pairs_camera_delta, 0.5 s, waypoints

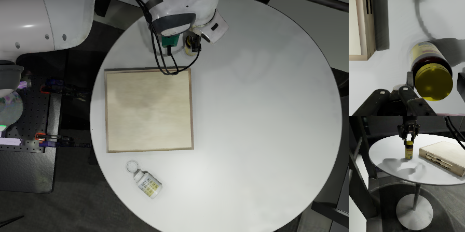R 64 -260 915, 0 7 100, -3 -100 7, 53. Camera 996, 0 -7 -100

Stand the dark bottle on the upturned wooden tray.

position x=-2 y=+1 z=-14 rotation rx=-0.1 ry=-0.1 rz=+0.0 grip=-53
